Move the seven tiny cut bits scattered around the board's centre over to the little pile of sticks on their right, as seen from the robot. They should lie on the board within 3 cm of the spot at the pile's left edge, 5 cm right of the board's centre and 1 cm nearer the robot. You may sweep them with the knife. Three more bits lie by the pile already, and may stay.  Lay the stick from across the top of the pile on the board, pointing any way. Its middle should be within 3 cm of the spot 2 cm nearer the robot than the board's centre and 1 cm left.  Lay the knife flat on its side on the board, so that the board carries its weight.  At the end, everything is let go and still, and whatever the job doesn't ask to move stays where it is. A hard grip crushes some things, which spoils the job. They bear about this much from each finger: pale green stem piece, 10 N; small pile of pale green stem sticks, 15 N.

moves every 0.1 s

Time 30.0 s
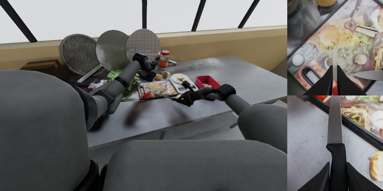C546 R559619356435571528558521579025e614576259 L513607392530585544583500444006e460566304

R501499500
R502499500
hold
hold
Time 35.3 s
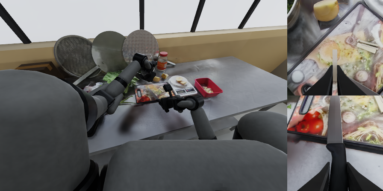C546 R528619350462571559591518537025e574607254 L513607392530585544583500444006e460566304

R481499498500508501490
R485502497500507501490e466507491
R487503497500506501490e469505490
R486503495499504502490
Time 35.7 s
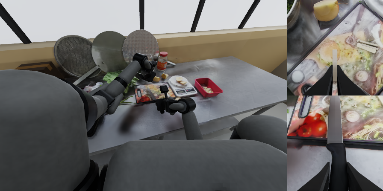C546 R523620349468571562594517528025e562610251 L513607392530585544583500444006e460566304

R488499497500503502490
R493500499500503501490
R492502499500503501490
R492502499500503500490e477500492
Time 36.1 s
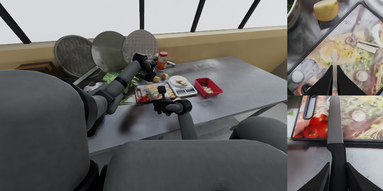C546 R520620348471571564596517524025e557611249 L513607392530585544583500444006e460566304

R493501499500503501490e477500492
R493500497499501503490
R496497499
R497497500
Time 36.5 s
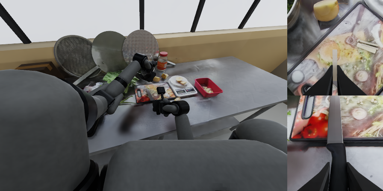C546 R519621348472571564596518522025e552611247 L513607392530585544583500444006e460566304

R497497500
R497497500
R498497500
R498498500
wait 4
R500502499
R499505499
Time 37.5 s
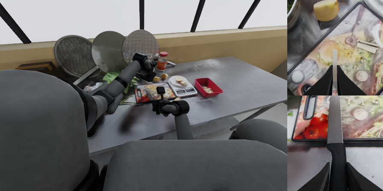C546 R519621348471571565596519522025e552611247 L513607392530585544583500444006e460566304

R499506499
R499504499e499499498 Le501500500
R499506499499501500490
R499508499
